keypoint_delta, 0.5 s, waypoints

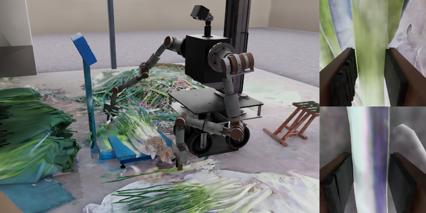R -459 997 2384, -23 97 -5, -94 -21 28, 30. L 113 895 1425, 0 100 1, -26 -1 97, 23. Camera 1024, 0 34 94, 100 0 0

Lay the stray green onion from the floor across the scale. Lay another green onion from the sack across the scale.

R485397501482496512539510498 L473401439509500476487499519
